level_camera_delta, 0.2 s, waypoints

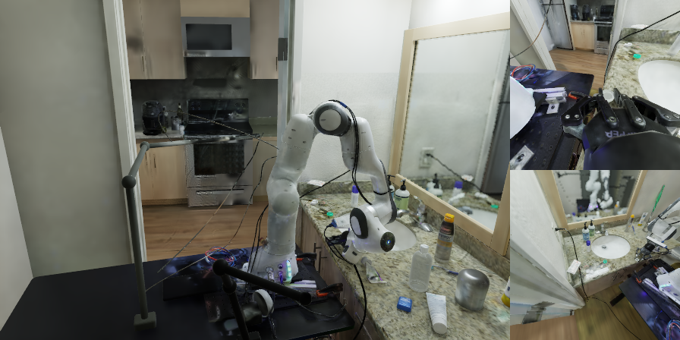R 332 730 1321, -37 42 83, 91 0 41, 30. Camera 744, 0 30 95, 100 0 0

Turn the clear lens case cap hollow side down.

R499458499500499500470
